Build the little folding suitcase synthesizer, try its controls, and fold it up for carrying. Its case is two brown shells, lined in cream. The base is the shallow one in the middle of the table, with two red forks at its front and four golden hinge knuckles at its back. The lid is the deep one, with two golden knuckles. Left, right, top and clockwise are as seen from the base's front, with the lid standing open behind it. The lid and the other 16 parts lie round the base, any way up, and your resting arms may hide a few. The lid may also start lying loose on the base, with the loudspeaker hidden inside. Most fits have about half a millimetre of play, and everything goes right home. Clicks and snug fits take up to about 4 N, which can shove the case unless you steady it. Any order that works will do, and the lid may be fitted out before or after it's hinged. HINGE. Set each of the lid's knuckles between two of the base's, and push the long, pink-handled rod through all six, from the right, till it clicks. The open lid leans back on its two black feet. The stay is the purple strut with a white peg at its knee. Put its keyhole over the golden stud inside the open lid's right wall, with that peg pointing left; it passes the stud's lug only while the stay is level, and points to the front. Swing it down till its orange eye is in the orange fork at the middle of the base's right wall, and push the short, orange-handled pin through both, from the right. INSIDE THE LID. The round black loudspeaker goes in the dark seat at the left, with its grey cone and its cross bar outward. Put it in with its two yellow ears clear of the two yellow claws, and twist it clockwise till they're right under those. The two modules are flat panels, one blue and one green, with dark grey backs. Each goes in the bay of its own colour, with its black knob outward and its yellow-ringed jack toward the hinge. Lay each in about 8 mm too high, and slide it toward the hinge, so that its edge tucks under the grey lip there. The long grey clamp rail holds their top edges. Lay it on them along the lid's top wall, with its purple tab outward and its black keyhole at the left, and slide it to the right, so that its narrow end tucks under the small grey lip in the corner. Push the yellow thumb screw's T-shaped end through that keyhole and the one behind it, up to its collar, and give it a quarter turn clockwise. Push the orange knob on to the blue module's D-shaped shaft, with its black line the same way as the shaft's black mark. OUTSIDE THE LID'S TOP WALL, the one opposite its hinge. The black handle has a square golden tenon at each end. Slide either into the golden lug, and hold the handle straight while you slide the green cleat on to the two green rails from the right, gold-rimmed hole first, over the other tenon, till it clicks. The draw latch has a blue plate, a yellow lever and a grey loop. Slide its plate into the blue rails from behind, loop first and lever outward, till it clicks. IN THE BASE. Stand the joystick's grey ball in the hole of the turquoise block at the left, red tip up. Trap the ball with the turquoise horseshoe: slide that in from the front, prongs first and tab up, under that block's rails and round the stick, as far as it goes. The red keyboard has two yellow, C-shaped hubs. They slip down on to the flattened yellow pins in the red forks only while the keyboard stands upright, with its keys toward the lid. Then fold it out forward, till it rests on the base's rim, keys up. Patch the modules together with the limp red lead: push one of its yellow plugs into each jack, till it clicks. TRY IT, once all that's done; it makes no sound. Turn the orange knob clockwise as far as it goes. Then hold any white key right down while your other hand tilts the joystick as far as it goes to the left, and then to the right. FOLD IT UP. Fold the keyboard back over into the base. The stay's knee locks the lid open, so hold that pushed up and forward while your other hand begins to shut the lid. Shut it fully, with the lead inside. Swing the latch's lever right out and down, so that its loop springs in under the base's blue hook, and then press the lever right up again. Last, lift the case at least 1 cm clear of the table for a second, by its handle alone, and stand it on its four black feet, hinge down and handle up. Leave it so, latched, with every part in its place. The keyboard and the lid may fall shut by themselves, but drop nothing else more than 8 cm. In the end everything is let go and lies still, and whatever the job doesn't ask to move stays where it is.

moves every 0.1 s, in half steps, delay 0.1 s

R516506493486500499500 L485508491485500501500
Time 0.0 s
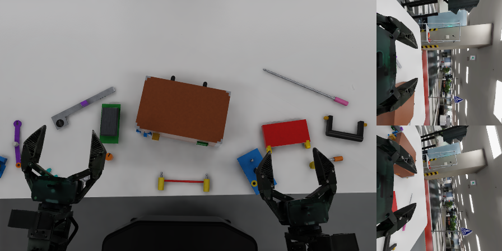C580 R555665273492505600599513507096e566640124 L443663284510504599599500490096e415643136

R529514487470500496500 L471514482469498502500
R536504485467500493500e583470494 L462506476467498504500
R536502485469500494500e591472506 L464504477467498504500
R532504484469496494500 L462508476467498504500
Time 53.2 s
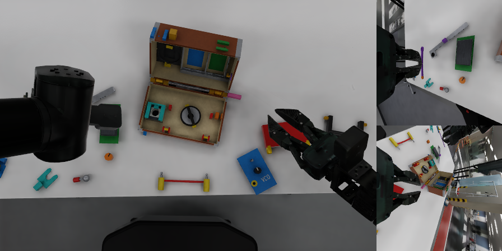C580 R550681290446548569580503560020e624609181 L420695279460591494505496400010e418572246

R480530531511484506500 L572492516499504473490
R479530533511484506500 L570492516499506473490
R479530533511484506500 L570492516499504475490
R479530533511484508500 L573492514499504473490
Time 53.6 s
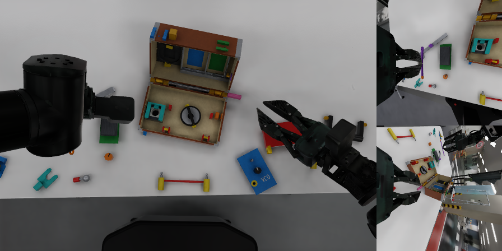C580 R545686295436540565572502570020e619620183 L433694282475597494501494400010e415570245

R482530531511486508500 L572492516501504474490
R492520519505494503500 L568492516501504476490
R502510509 L573494514499504473490e480518496
R504502503 L571496514499504473490e478524496
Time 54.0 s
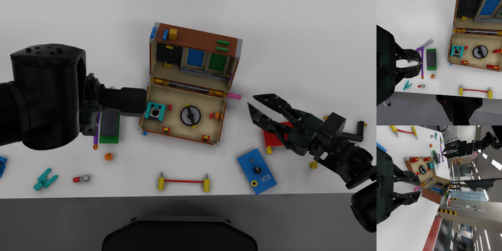C580 R541691299429534562566501575020e613628187 L448692285493600494497494400010e413571244

L571496512499502473490
L573494512499504473490
L571494514497504473490
L569494514497504475490
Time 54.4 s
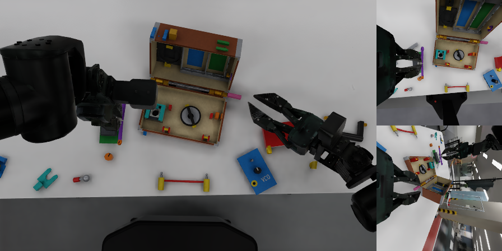C580 R541691300429534562566500575020e613628187 L463691287512599493493494400011e410575244

L571494514499502475490
L571496512499504473490
L571496514499504473490e496538501
L569496514499502475490
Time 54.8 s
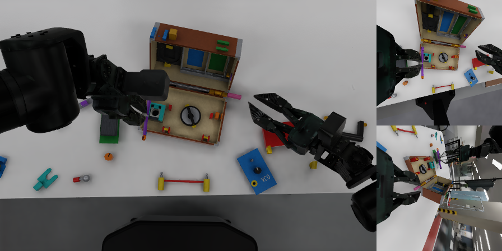C580 R541691300429534562566500575020e613628187 L478690290530595491489494401011e410580244

L571494512499502473490
L571494512499504473490
L571496512497504473490
L571496510497504475490
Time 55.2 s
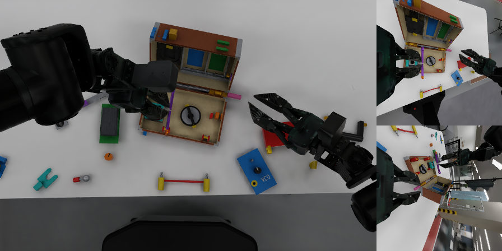C580 R542691300429534562566500575020e613628187 L492689293547588490486496401011e411587245

L569496512499504475490
L575494513499504473490
L571496512499504475490
L560508514500504482490e534554503
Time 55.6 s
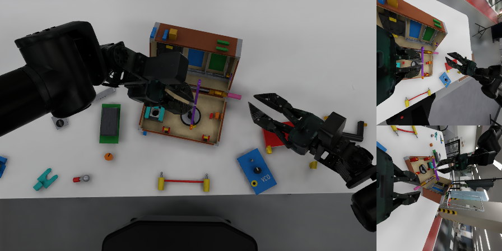C580 R542691300429534562566500575020e613628187 L507687296562577488482499402011e416595246

L548514518498502487490e536550501
L540514514498500489490
L530510512500500492490
L520512512
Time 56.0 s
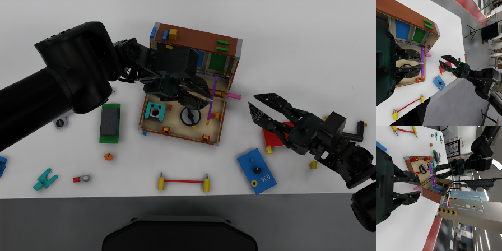C580 R542691300429534562566500575020e613628187 L516689299569571486480500402011e423603246

L514512511
L511510508
L509510508
L509510508
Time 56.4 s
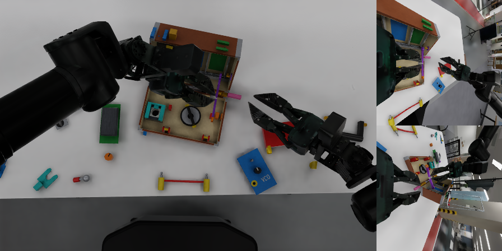C580 R542691300429534562566500575020e613628187 L518692301569571486481500402011e428606247

L511510506
L511510506
L507506504
hold
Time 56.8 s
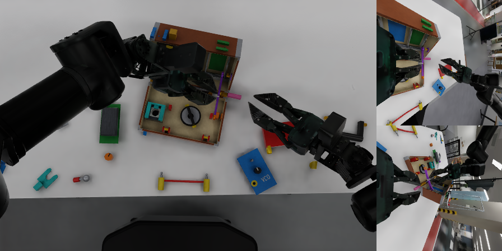C580 R542691300429534562566500575020e613628187 L519694302569571486481500402011e432608247

hold
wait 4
L504498499500502498490
L510496500499502496490
L508498500
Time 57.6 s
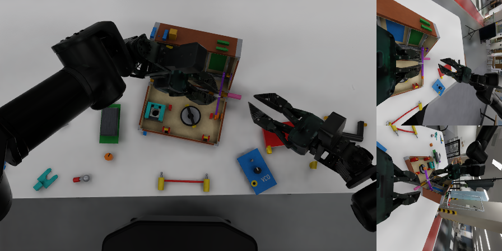C580 R542691300429534562566500575020e613628187 L521693302570570485479500402011e433609246

hold
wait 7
L506500499
L508500500
L506500499
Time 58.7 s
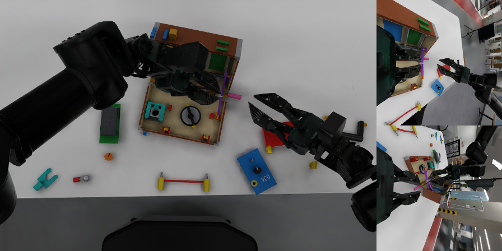C580 R542691300429534562566500575020e613628187 L522693302571569485479500402011e434609246

L502500500
L502500500
L504500499
L504500499
L504500499
